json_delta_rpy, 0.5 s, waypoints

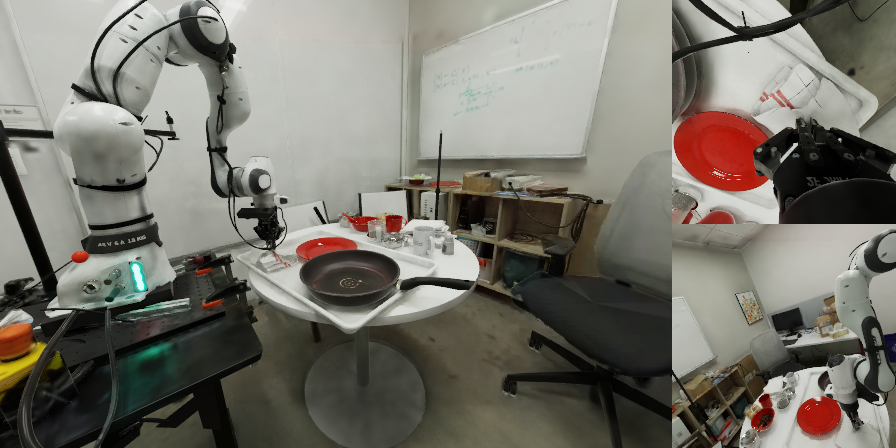R 383 212 67, 0 -1 -100, -66 75 0, 10. Camera 110 -711 415, 51 82 -28, 84 -54 -5

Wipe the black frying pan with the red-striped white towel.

{"arm": {"position": {"x": 1.5, "y": 1.6, "z": -3.8}, "rotation": {"roll": 0.2, "pitch": -0.1, "yaw": -1.1}, "grip": 0.00}}
